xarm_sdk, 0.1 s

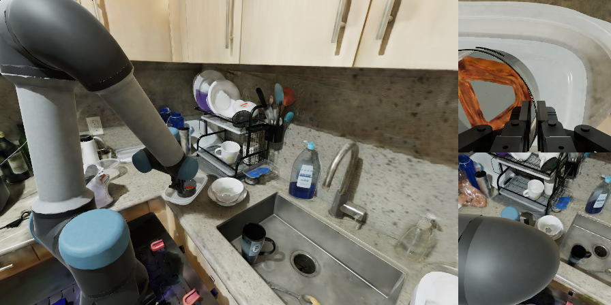R 337 265 52, 13 8 -99, -84 -52 -16, 5. Camera 3 -397 579, 63 66 -42, 73 -68 3
arm.set_servo_cartesian([337.4, 265.3, 52.1, -171.0, -0.1, -58.2])
arm.set_gripper_position(51)

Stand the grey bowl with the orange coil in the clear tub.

arm.set_servo_cartesian([336.6, 264.7, 50.1, -171.0, -0.1, -58.2])
arm.set_gripper_position(169)
